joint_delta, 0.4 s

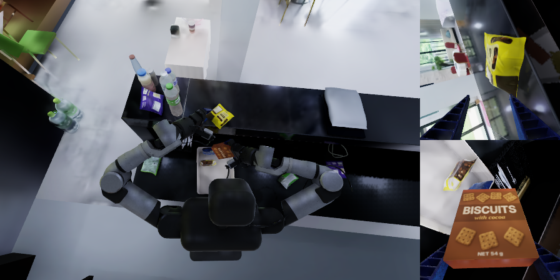R joints -98 -87 80 -136 100 -43 40, 377 -74 286, 37 52 -77, 58 51 63, 96. L joints -112 82 -74 -109 -82 -39 -21, 500 46 488, 59 -63 -50, -35 36 -86, 61. Camera 54 54 1281, 36 -2 -93, -1 -100 1

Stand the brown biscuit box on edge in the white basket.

R464674527581544334338494 L500500500500500500500501
